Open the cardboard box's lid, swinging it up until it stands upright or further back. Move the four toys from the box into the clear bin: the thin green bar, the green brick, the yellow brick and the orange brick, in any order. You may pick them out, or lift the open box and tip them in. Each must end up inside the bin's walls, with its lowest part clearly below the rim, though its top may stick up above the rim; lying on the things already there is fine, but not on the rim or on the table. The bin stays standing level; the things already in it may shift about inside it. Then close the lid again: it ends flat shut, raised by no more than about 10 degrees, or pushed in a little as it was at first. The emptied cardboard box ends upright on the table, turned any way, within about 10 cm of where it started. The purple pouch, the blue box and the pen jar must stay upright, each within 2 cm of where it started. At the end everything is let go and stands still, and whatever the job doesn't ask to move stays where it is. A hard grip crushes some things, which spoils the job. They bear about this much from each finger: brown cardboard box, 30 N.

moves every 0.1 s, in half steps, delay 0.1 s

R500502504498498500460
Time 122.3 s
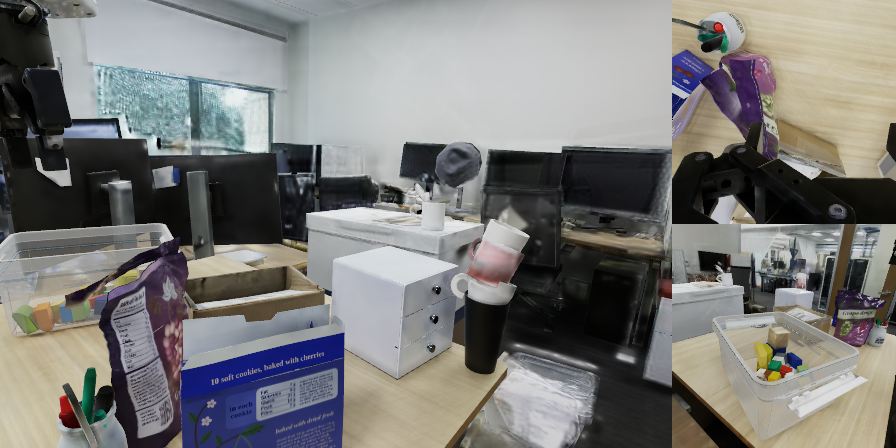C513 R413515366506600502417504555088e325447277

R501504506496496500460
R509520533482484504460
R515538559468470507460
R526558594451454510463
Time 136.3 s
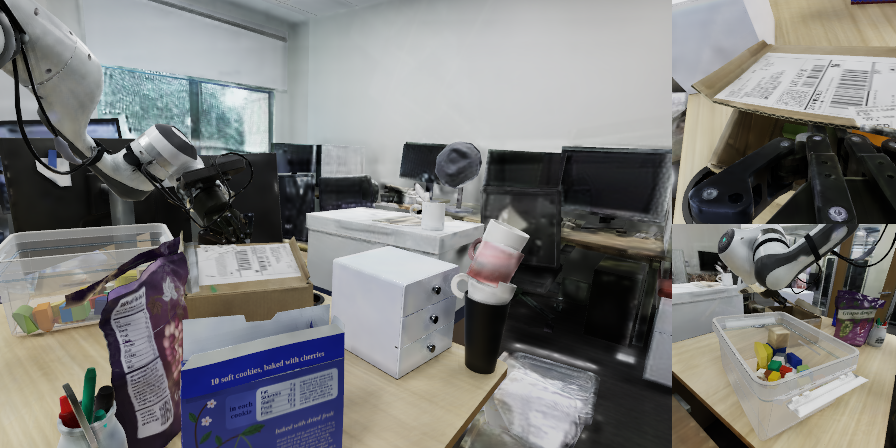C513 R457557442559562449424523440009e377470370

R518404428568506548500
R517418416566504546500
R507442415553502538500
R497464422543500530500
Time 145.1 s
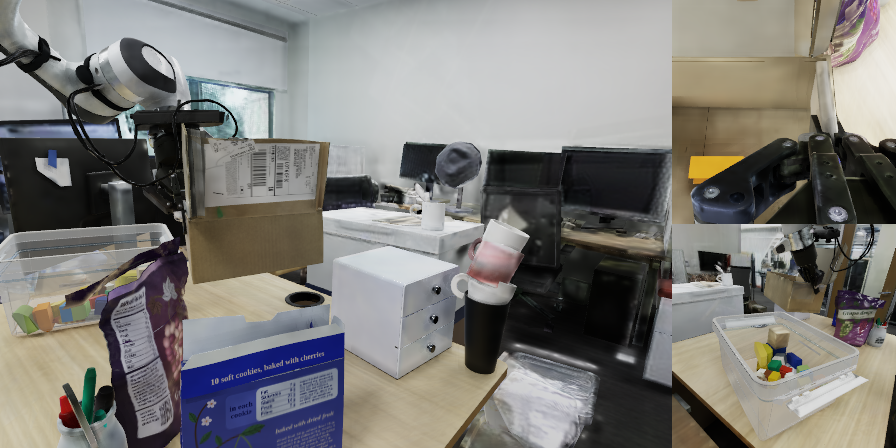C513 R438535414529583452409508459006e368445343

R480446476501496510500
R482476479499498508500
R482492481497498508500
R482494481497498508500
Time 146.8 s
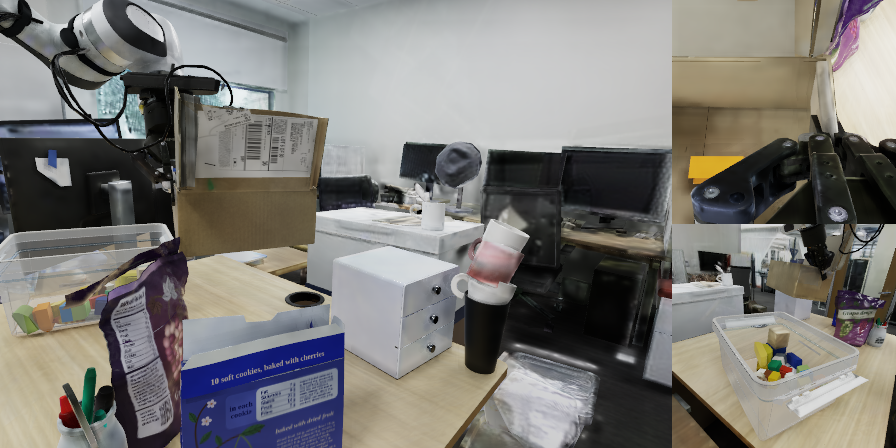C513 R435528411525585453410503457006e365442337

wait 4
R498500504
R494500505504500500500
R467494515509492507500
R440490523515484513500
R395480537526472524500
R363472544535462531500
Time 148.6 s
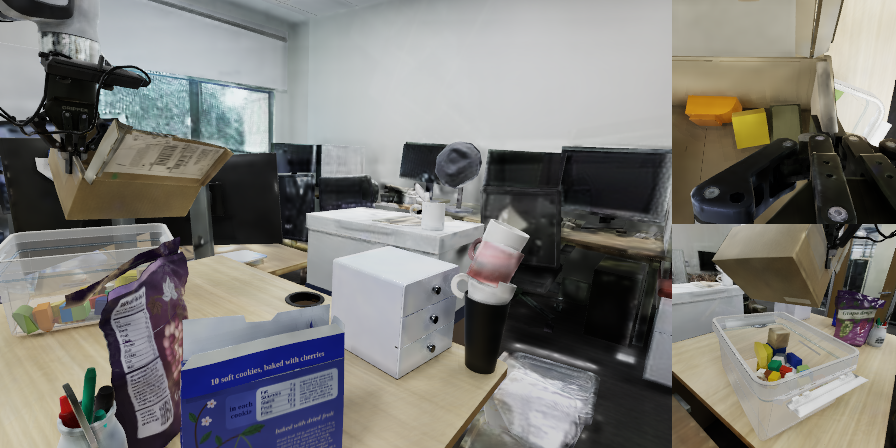C513 R375519430487599499439492421006e348436316

R330510549537476553500
R328510549535476555500
R346510547535482553500
R364510550537488551500
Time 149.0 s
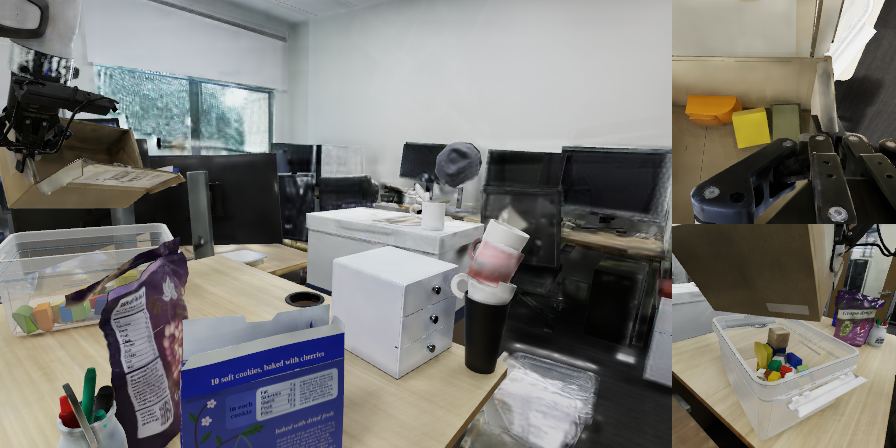C513 R347520437459590512452489413006e347436313

R406512554538502549500
R437516560540514547500
R479518560542528543500
R505522562540536541500
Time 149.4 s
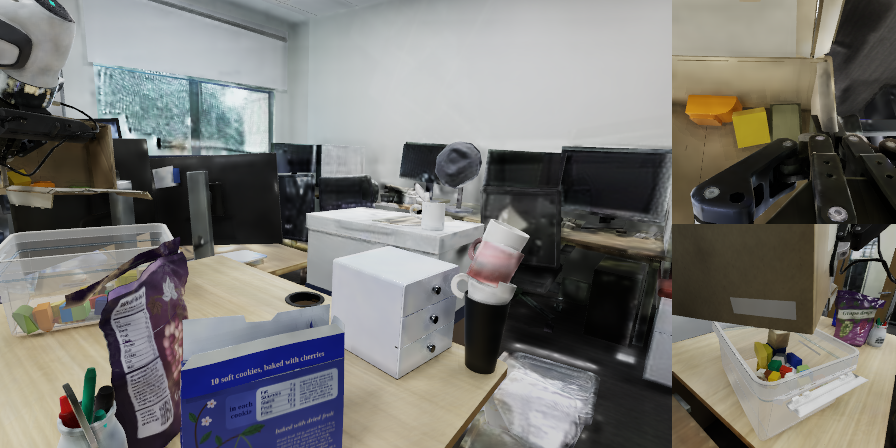C513 R333520444438572530451494413006e348436313

R521524558539542539500
R527526556539544537500
R526528548535540529500
R522530540530536522500
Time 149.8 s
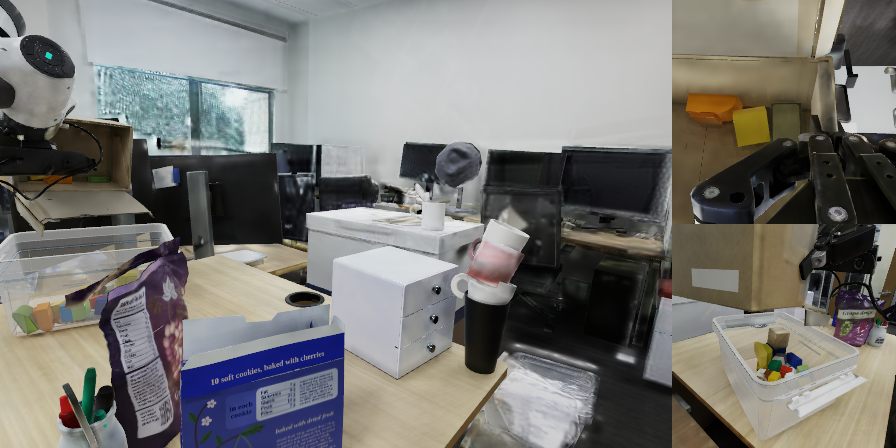C513 R335522452434549557434498425006e349436314

R519532534528534518500
R517532533527532516500
R519538531527532514500
R521542528529532514500
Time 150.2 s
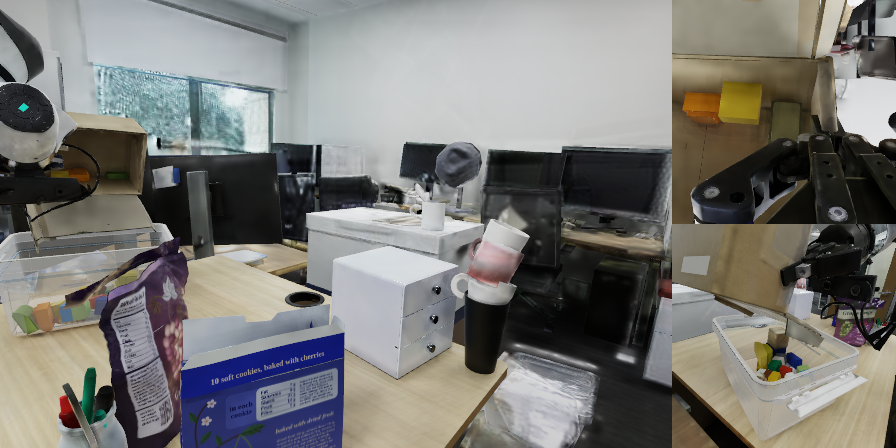C513 R337524457440532574422499437006e350436317

R519542529529532514500
R516540527529530516500
R512534521523522510500
R509528515514514505500
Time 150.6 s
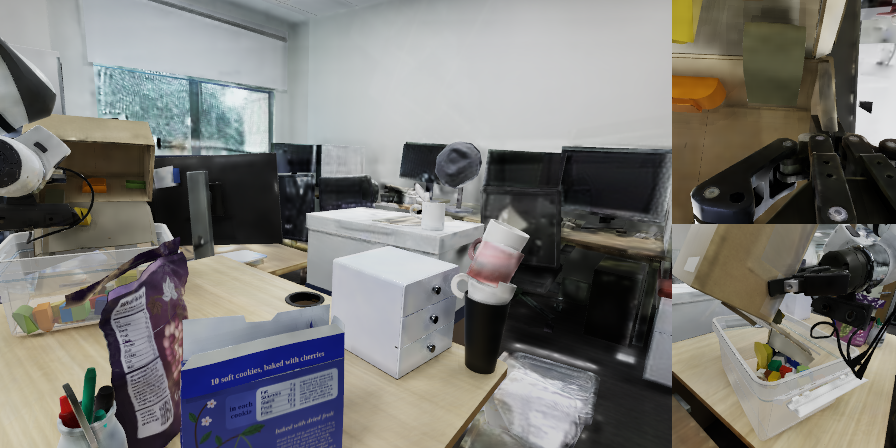C513 R339528460451515586413500451006e351437322

R505518510508506501500
R503510506
R500508504
R500510502
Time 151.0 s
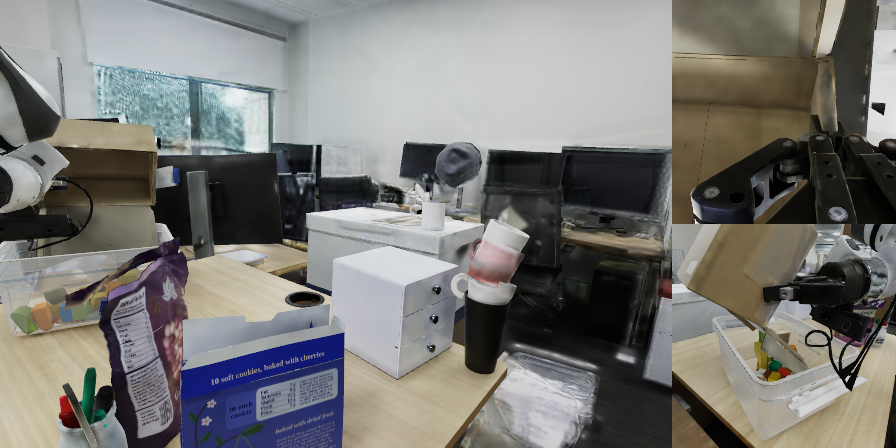C513 R340529461454512588412500453006e352437324

R498512502
R498512502
R498508500
R498504500
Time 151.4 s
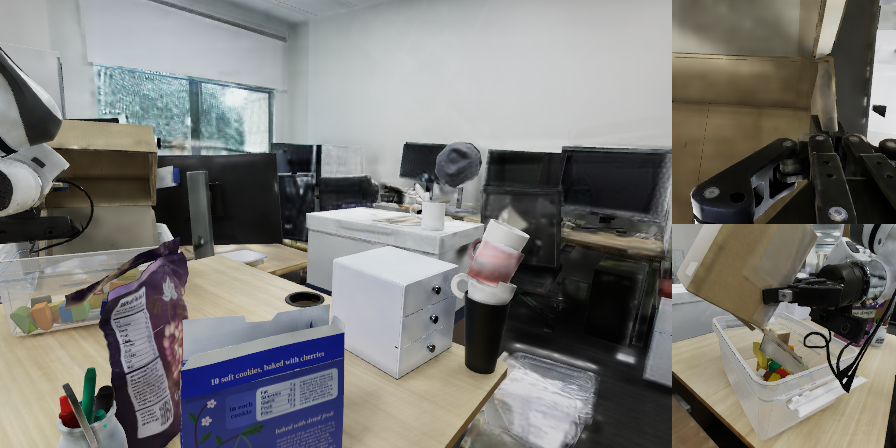C513 R340531462454512588412501453006e352437325

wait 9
R500496500498498498500
R500494498
R495484488483484489500
R490474479470470482500
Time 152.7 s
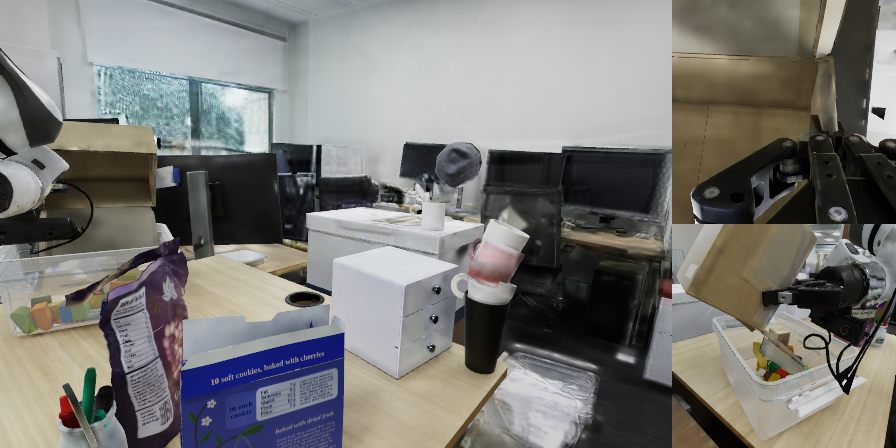C513 R339531461452513587413502451006e352437324

R487462465455456472500
R493450460447452464500
R496452452444452457500
R498462450446454452500
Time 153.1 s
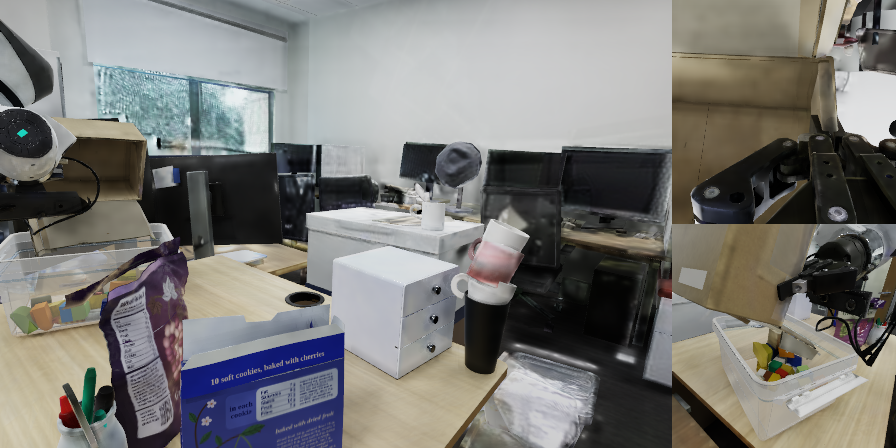C513 R334526455434538565430501429006e351436318

R499474444447456448500
R497484442449456448500
R517488440449462448500
R541492444451470448500
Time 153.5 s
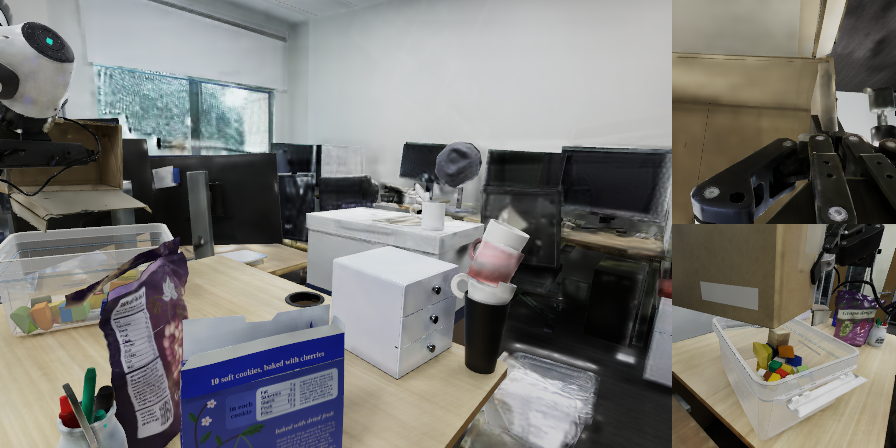C513 R332522445436569534451498413006e349436313

R594492450455486448500
R633490454461500447500
R667488457465512445500
R683486456467518445500
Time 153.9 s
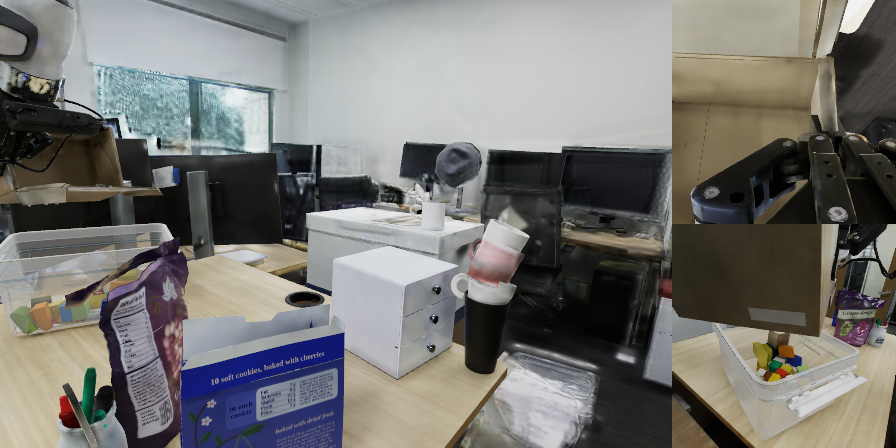C513 R347522437456589515457494410006e349436313

R685484456469520444500
R681484454469520444500
R677488455469522446500
R677492455467524447500
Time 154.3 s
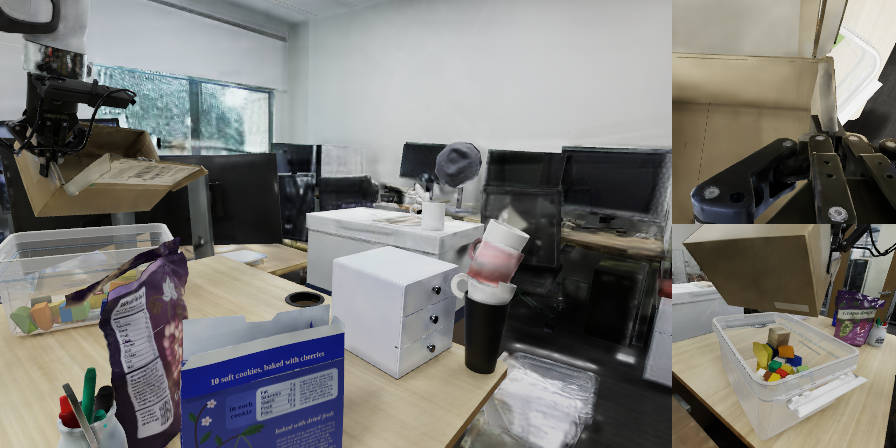C513 R374521430484599505449496414006e349436313

R677500457467526449500
R677508459466528451500
R677516461466532453500
R677522461466534453500
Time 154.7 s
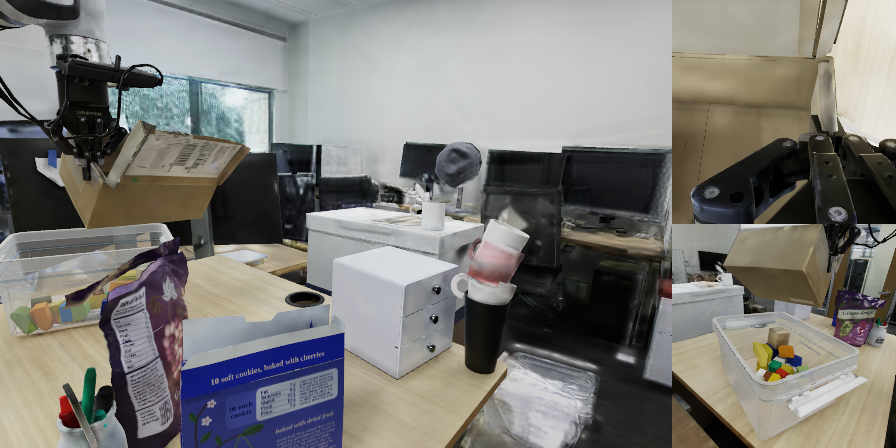C513 R399522421508599490440497420006e351436316

R679522460466536453500
R681518458468536453500
R664524466470534456500
R648530471472532458500
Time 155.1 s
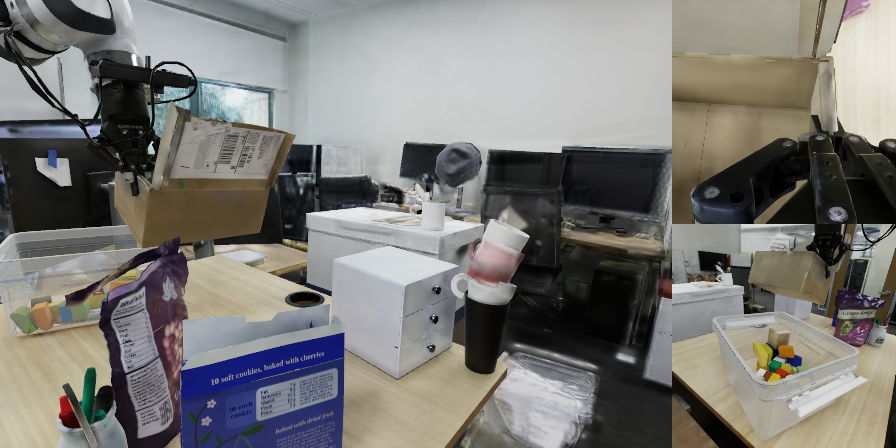C513 R424527412527592472429500430006e356437324

R611566482475526464500
R582600493477522468500
R547640504477516472500
R527666514480512474500
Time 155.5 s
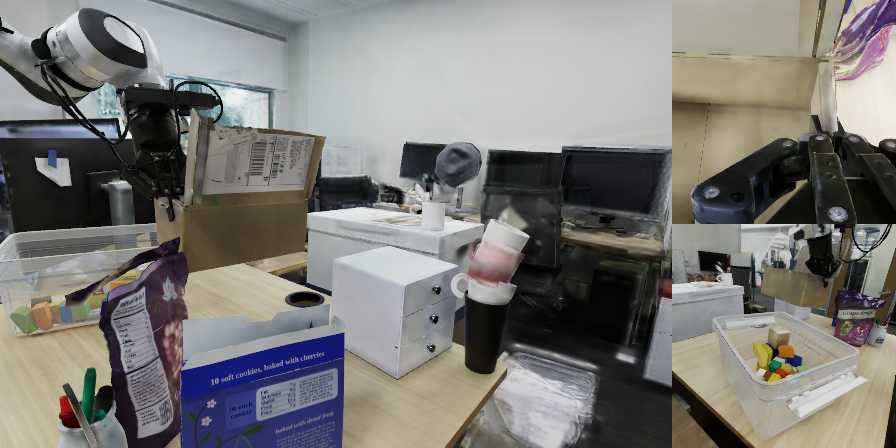C513 R437539407537583457422502437006e363441335

R514664521486506481500
R508654521491504487500
R510616519495504492500
R514584517500502496500
